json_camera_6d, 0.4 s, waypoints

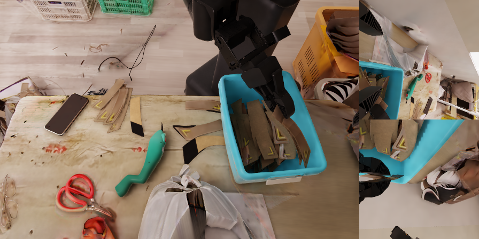R 263 -16 571, 56 82 11, 27 -6 -96, 8. L 334 60 424, -78 49 39, -30 -84 45, 94. Camera 723, 0 -45 -89
{"right": {"position": [0.263, -0.016, 0.571], "rotation": [0.781, -0.570, 0.255, 0.272, -0.057, -0.961], "gripper": 0.008}, "left": {"position": [0.334, 0.060, 0.424], "rotation": [-0.547, -0.232, -0.804, -0.304, -0.840, 0.449], "gripper": 0.094}}

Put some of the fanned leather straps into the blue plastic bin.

{"right": {"position": [0.257, 0.000, 0.638], "rotation": [0.782, -0.568, 0.256, 0.367, 0.088, -0.926], "gripper": 0.000}, "left": {"position": [0.334, 0.060, 0.424], "rotation": [-0.547, -0.232, -0.804, -0.304, -0.840, 0.449], "gripper": 0.094}}
